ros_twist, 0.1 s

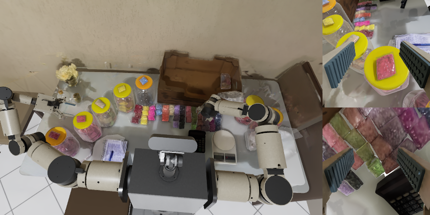R 490 -226 114, 20 1 -98, -64 -76 -14, 57. L 352 544 315, 16 -77 -61, -98 -5 -19, 57. Camera -172 32 1280, 52 2 -86, 8 -100 2

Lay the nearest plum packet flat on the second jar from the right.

right_twist: {linear: {x: -0.053, y: -0.207, z: -0.124}, angular: {x: -0.39, y: -0.03, z: 1.25}}
right_gripper: {position: 0.057}
left_twist: {linear: {x: 0.000, y: 0.000, z: 0.000}, angular: {x: 0.00, y: 0.00, z: 0.00}}
left_gripper: {position: 0.057}
